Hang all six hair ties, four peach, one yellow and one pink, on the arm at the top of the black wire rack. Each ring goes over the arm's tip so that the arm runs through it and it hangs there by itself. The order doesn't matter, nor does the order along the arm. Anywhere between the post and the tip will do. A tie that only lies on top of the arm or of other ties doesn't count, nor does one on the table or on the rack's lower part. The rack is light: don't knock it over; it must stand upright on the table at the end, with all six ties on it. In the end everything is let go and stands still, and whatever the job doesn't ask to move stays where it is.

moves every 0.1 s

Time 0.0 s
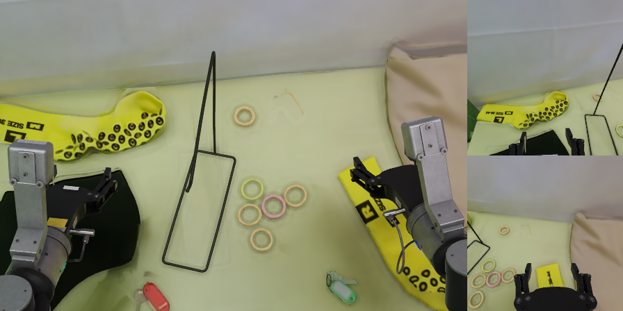C569 R556713332482562577597499523070e581702208 L446708324506558581600501492071e434699197

R491503495499499500500
R482506490499497500500
R473510485498496500491
R470513483497496499491
R467514482497496500495
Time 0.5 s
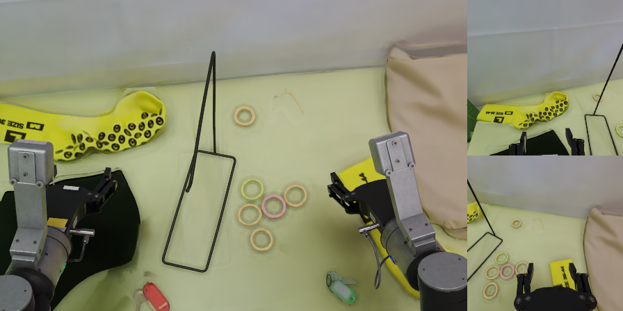C569 R546717326479564574596499528063e579702205 L446708324506558581600501492071e434699197

R480508489499497500500
R481509489499497500494
R476513486498497499494
R469516483497496500500
R480510489498497500500e502499496
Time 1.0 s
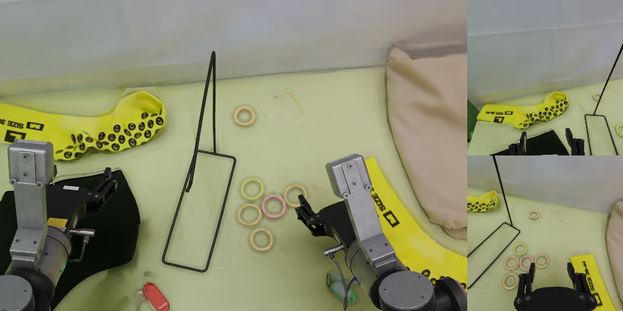C569 R535722320476566571594499533057e576702201 L446708324506558581600501492071e434699197

R482512489498497500500e504499496
R478516487499496499500
R471520483498496500500
R482513489498498500500
R484513490498498500500
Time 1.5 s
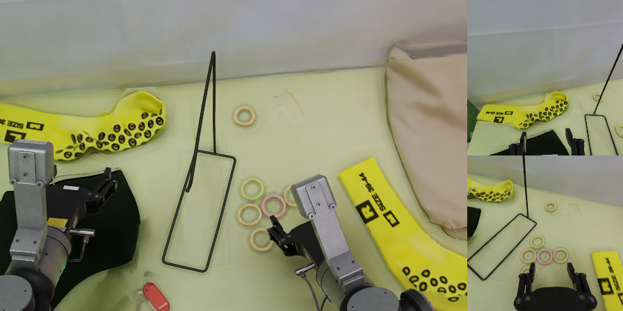C569 R524729314472568568593500538057e576701199 L446708324506558581600501492071e434699197

R483515490498497499500
R480517488498497500500e503500500
R485513492499498500500e504500501
R489511493498498499500
R494506496
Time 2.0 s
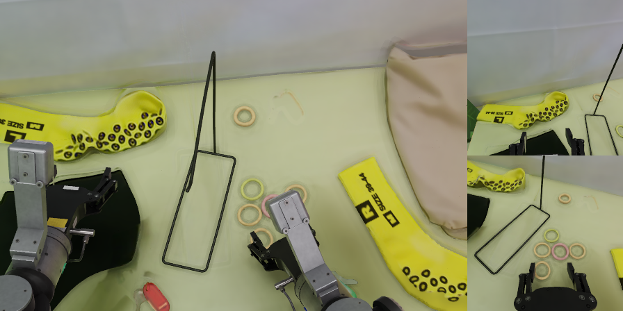C569 R517735310470570565591500541057e576701198 L446708324506558581600501492071e434699197

R495504498500499500500
R495505498
R494506497499499500500
R495506496
R495505497500499500500e505500503
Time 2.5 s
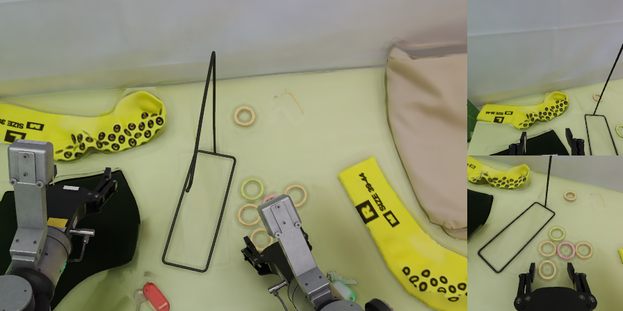C569 R514737309469570564590501543057e576701198 L446708324506558581600501492071e434699197

R494505497500499499500e506500504
R496505498
R497502499
hold
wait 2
R500505501497499499500
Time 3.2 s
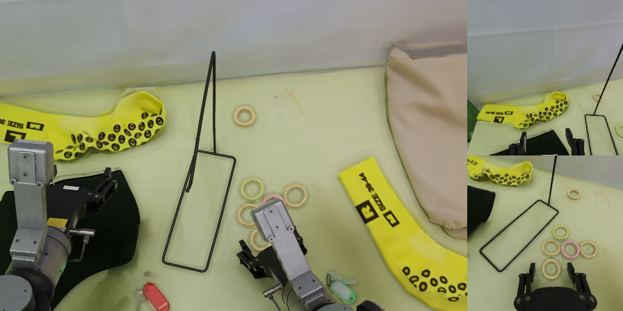C569 R513740308469571563590500544057e577702199 L446708324506558581600501492071e434699197

R501510502494499498500
R501513503495500498500
R500514503496500499500
R499512501
R500507501
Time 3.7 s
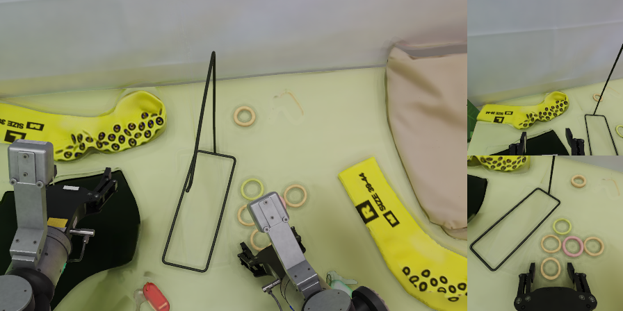C569 R513746308471576558590501544057e575702203 L446708324506558581600501492071e434699197

R499503500500500500468e505500503
R500502499500500500468e505500503
R500502499500499499479
R500502499499500500492
R500502499499500500492
R500501499499500500492
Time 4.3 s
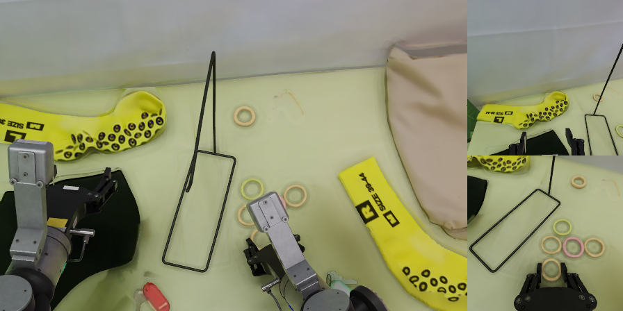C569 R513746309471576558590501544033e577702204 L446708324506558581600501492071e434699197

R501495499503499500490
R502489499507498500490
R504477498513497500490
R506468496516497501490
R508464494517497501490
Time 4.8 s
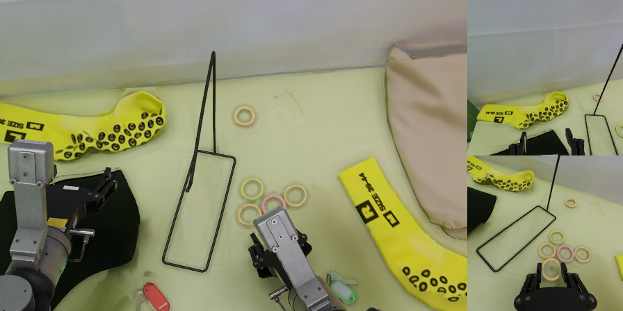C569 R515735309468563571588493547033e585699199 L446708324506558581600501492071e434699197

R509463493518497500490
R507462492518497500490
R504462490517496500490
R499460490517496501490
R496459490518496501490
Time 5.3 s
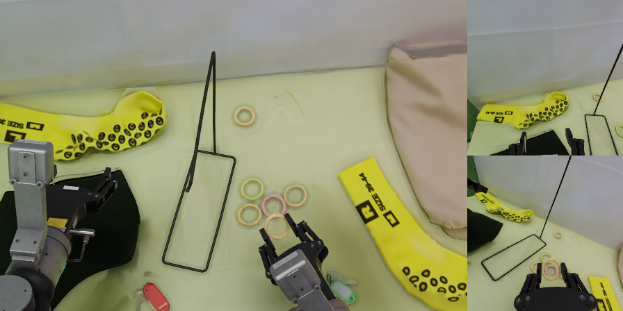C569 R517714306463535586586478547033e597692192 L446708324506558581600501492071e434699197

R490459489518497501490
R485459489517497501490
R478459490517496501490
R475459491518496501490
R471460492518496502490
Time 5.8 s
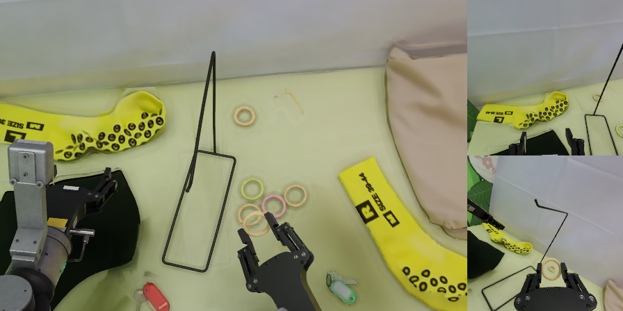C569 R507693301457506590583463542033e599691192 L446708324506558581600501492071e434699197

R469461493518497502490
R468463495518497502490
R467464497518496502490
R471467500518496501490
R476470501518497501490
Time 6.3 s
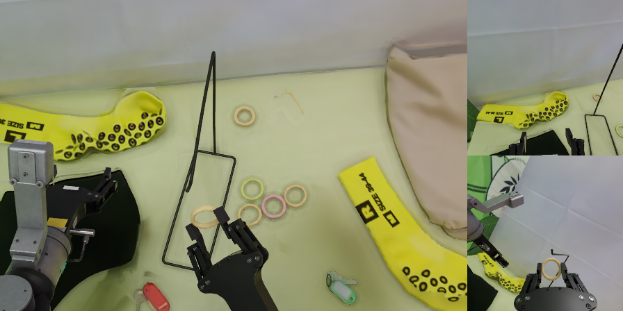C569 R492676299451476584581452533033e593697200 L446708324506558581600501492071e434699197

R484478502514498501490
R490484503511498501490
R496490502506499501490
R499496501
R499497500
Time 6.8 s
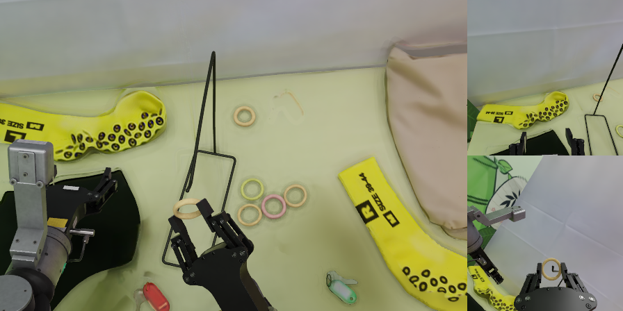C569 R488671299450466580581449529033e590699205 L446708324506558581600501492071e434699197

R500497500
R500497500
R500497500
R500497500
R500498500
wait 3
R500501505
R499502510
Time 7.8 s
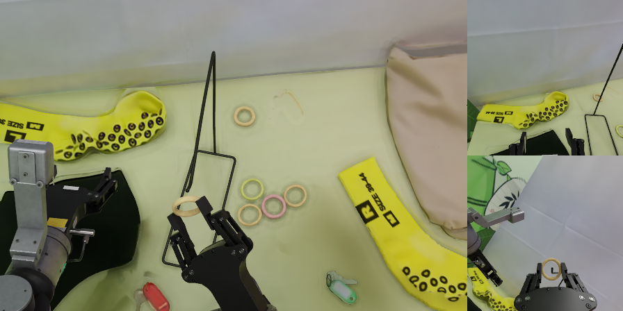C569 R488671301450465579581450529033e590699206 L446708324506558581600501492071e434699197

R499506518
R500508524
R503509529
R504508532
R504506533
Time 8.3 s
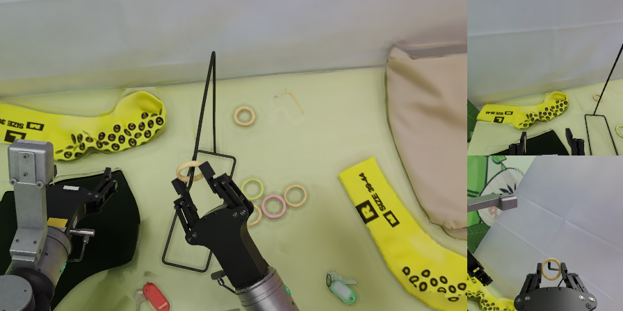C569 R489674313450465579581450529033e587700213 L446708324506558581600501492071e434699197

R504504529
R504503524
R502502514
R502502511
R501503512
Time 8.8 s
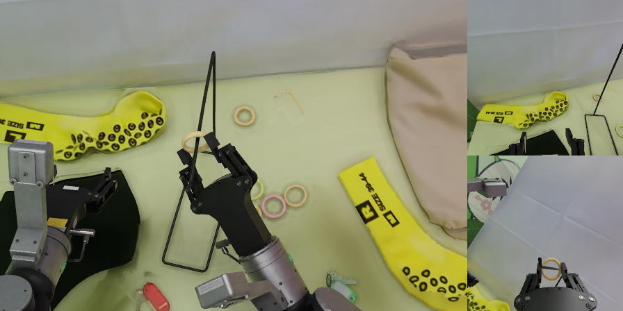C569 R490675322450465579581450529033e585701218 L446708324506558581600501492071e434699197

R502504513
R502503510
R501503509
R501502506
R501502506500500500520
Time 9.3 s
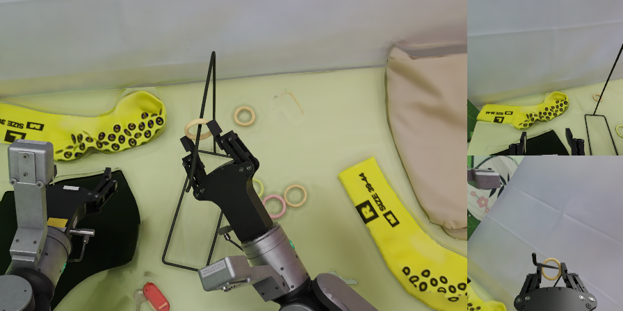C569 R491676326450465579581449529033e584701221 L446708324506558581600501492071e434699197

R501503507500500500520
R501503508499500500515
R501502505
R500501502
R500502501
